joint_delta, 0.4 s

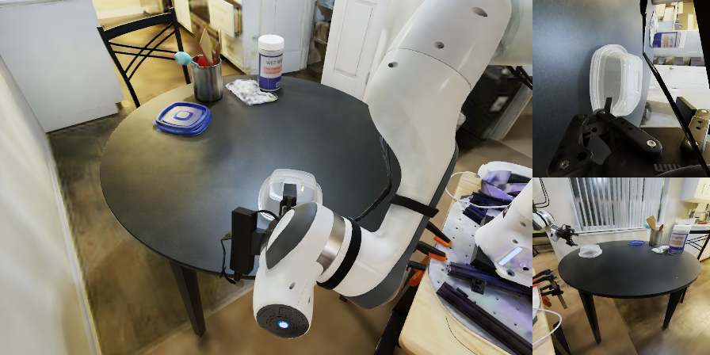R joints 26 44 33 -105 -73 80 -114, 467 282 111, 48 -79 -38, 19 -33 92, 87. Camera 242 696 641, 42 -60 -69, -80 -60 3

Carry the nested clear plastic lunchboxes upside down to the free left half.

R493457510478532496485501
